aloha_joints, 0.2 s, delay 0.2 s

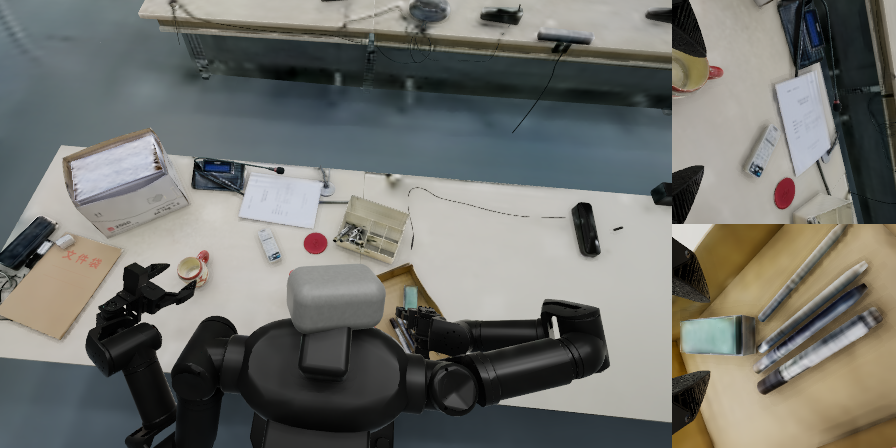R joints 75 -108 -18 -143 76 14 57, 271 -256 79, 43 -1 -90, 3 100 0, 62. L joints 33 8 61 -141 0 44 -77, 270 447 238, 76 -30 -58, -39 -92 -4, 92. Camera -86 -15 1304, 47 3 -88, 10 -99 2
[0.572, 0.141, 1.064, -2.460, 0.008, 0.770, -1.341, 1.00, 1.312, -1.891, -0.322, -2.491, 1.334, 0.241, 1.000, 0.67]

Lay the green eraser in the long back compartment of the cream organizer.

[0.572, 0.141, 1.064, -2.460, 0.008, 0.770, -1.341, 1.00, 1.518, -2.038, -0.389, -2.339, 1.340, 0.379, 0.929, 0.68]
